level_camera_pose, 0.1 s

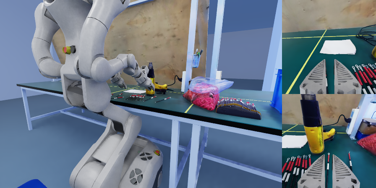R 86 177 1040, 44 53 72, 86 -3 -51, 25. L -157 186 1199, 25 54 80, 93 11 -36, 29. Camera 253, 0 20 98, 100 0 0
R521544510544553572586497449025 L461546550525554580593511464029

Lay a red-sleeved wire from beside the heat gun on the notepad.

R521544510544554572586497449027 L461547549525554580593511464027
